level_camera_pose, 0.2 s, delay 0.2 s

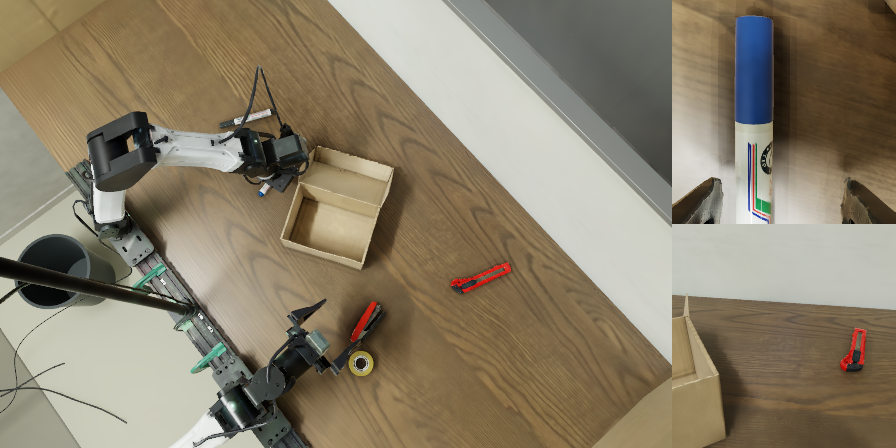R 7 1040 41, 74 11 66, 67 -7 -74, 97. L -131 1200 404, 15 97 20, 81 -1 -58, 45. Camera 1225, 0 97 23, 100 0 0
R502760260574511566567493426097 L467800351515597520581499442045

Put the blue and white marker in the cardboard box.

L465802352513597520581501441044
